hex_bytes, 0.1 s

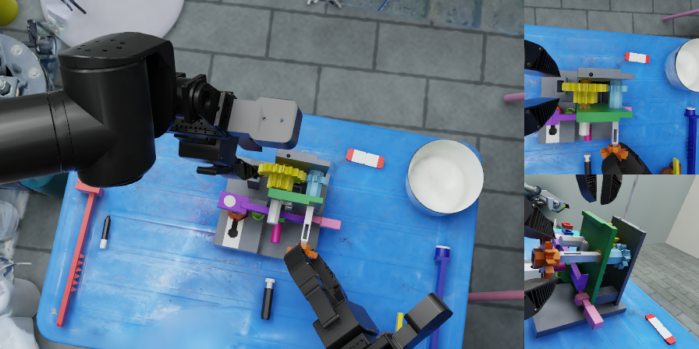R 56 990 90, -46 35 82, 48 87 -10, 42. L -19 923 218, 34 94 -6, -20 1 -98, 23. Camera 1089, 0 98 21, 100 0 0

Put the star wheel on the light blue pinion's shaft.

80B7F8810800800800FFF800800800800800800BF0
